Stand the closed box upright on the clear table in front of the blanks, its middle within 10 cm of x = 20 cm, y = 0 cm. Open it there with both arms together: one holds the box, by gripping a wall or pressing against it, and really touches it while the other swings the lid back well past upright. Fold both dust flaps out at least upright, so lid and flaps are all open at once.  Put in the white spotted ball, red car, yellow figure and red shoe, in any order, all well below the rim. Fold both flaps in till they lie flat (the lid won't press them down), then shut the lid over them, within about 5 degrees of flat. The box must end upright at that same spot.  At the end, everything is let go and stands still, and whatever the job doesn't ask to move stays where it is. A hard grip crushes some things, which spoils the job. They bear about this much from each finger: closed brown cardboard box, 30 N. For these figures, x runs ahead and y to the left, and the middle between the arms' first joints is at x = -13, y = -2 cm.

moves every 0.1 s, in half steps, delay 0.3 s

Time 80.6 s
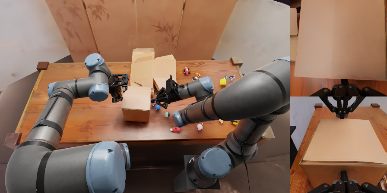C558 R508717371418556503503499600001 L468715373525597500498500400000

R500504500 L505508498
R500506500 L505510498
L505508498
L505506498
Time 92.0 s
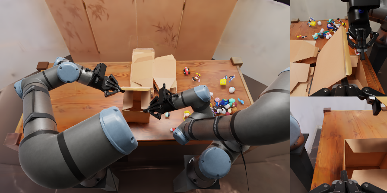C558 R498710352418557502502500600001 L473691372582557495494501400000

L504480545
L502482544
L503486547
L503488547
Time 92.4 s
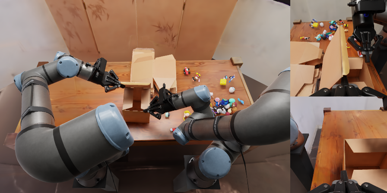C558 R498710352418557502502500600001 L473688377582557495494501400000

L502490548
L502492548
L502494548
L502494548
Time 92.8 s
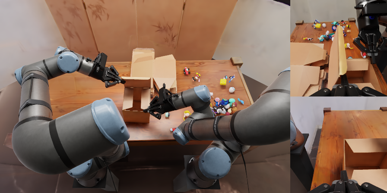C558 R498710352418557502502500600001 L474686382582557495494501400000

L504496549
L504498549
L504500549
L503504547
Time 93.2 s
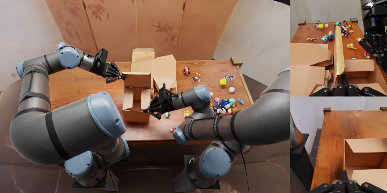C558 R498710352418557502502500600001 L474685388582557495494501400000

L502506544
L502506541
L502506537
L502508535
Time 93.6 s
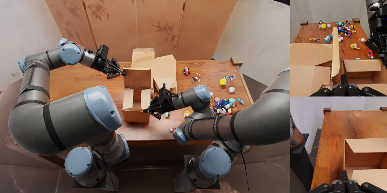C558 R498710352418557502502500600001 L474685394582557495494501400000

L502508530
L502510528
L501510525
L502508523
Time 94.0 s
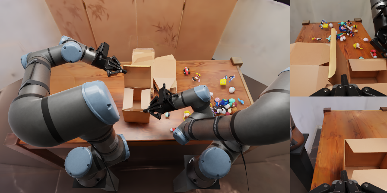C558 R498710352418557502502500600001 L475686398582557495494501400000

L501508521
L503506517
L502506514
L502506514
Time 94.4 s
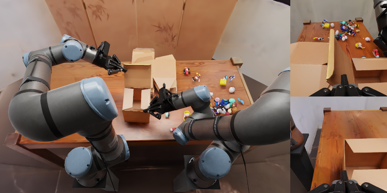C558 R498710352418557502502500600001 L475687401582557495494501400000

L501506512
L501506512
L501506512
L502506510
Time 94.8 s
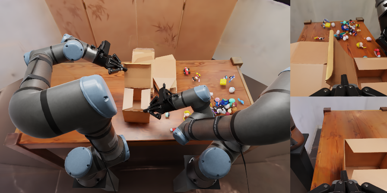C558 R498710352418557502502500600001 L475688403582557495494501400000

L502506510
L500506509
L500506509
L500504509
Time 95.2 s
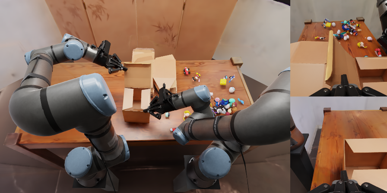C558 R498710352418557502502500600001 L475688405582557495494501400000

L500504509
L501504507
L501504507
L501506507
